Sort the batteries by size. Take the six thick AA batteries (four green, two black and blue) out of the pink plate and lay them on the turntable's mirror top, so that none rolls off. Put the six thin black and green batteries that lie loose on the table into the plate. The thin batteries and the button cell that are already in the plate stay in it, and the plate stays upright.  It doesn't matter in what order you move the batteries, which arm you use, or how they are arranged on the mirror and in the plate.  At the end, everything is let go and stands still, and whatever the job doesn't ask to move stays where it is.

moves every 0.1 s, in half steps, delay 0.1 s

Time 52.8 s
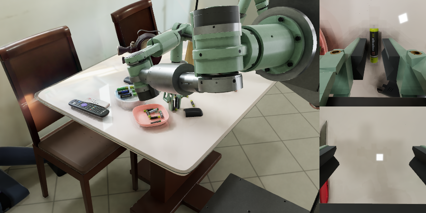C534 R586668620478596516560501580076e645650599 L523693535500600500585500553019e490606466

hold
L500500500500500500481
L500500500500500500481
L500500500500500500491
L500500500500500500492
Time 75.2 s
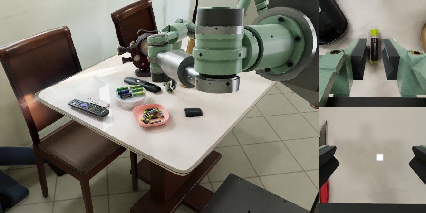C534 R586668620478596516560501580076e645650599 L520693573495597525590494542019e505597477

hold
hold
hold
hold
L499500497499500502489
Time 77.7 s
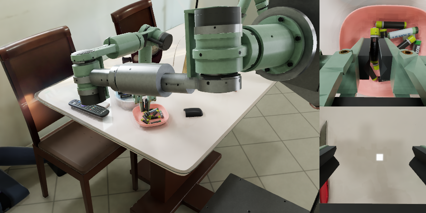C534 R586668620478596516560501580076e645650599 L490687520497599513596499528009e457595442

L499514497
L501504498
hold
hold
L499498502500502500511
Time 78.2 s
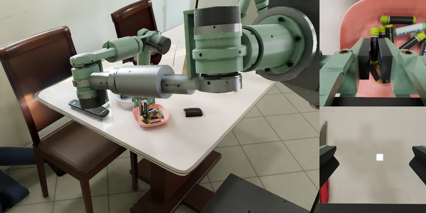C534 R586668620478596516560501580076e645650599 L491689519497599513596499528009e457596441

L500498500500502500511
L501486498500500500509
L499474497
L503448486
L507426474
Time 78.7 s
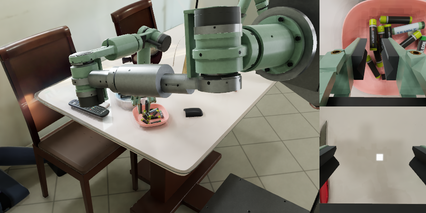C534 R586668620478596516560501580076e645650599 L491683518497599513596499527018e455593440

L506428472
L505436471
L503456477e490492485
L501470485e494502490
L502488492
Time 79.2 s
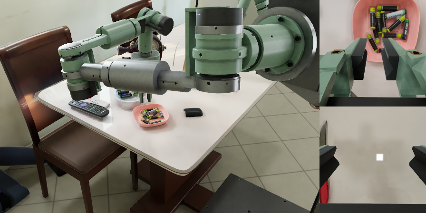C534 R586668620478596516560501580076e645650599 L492668511497599513596499527018e452588437

hold
hold
hold
hold
hold
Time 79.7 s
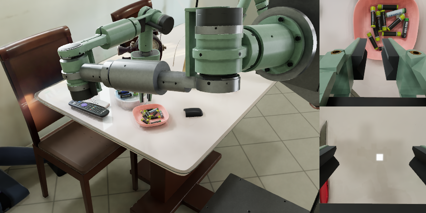C534 R586668620478596516560501580076e645650599 L493668511497599513596499527018e451588437

hold
hold
hold
hold
hold
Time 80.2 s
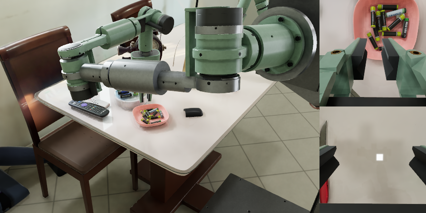C534 R586668620478596516560501580076e645650599 L493668511497599513596499527018e451588437

hold
hold
hold
hold
hold
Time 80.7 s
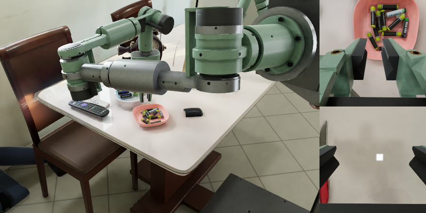C534 R586668620478596516560501580076e645650599 L493668511497599513596499527018e451588437

done
